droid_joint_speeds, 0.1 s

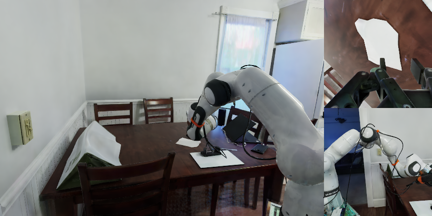R joints -24 52 -23 -93 -15 180 -16, 600 -571 130, 32 -58 -75, 12 81 -58, 43. Camera 90 568 598, 55 -81 -22, -82 -57 2

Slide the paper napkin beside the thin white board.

[-0.12, 0.38, 0.00, 0.57, 0.05, -0.10, 0.01, 0.54]
